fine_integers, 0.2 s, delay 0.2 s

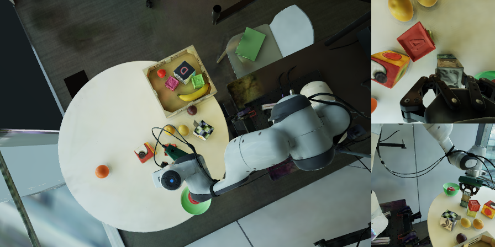R 636 -20 98, 0 0 -100, -60 80 0, 49. Camera 526 -136 1250, -2 -6 -100, -91 42 0
63623,-2049,9805,-9967,29789,33,4938

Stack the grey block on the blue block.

63499,-1967,9322,-10079,29768,50,8401
